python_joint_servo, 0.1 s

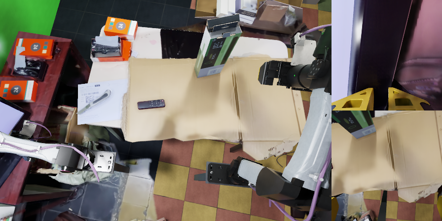R joints -13 78 97 -84 -6 -11, 274 -327 500, 44 1 -90, -2 -100 -2, 93. L joints 85 164 54 74 22 89, 98 705 10, 43 72 -54, -3 -59 -81, 10. Camera -43 -13 1088, 29 2 -96, 10 -100 1
right.servo_j([-0.232, 1.353, 1.686, -1.461, -0.113, -0.190])
right.gripper.move(0.093)
left.servo_j([1.484, 2.863, 0.945, 1.295, 0.377, 1.551])
left.gripper.move(0.010)

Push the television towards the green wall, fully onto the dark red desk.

left.servo_j([1.481, 2.847, 0.954, 1.313, 0.366, 1.547])
